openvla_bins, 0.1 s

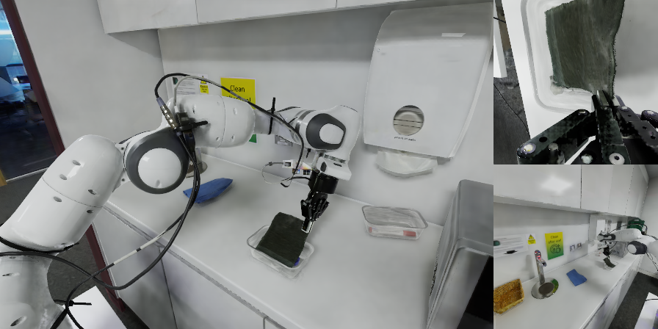R 171 180 757, -29 95 15, 67 9 74, 5. Camera 578, -4 -91 -42

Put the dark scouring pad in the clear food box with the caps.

128 128 128 128 128 128 0
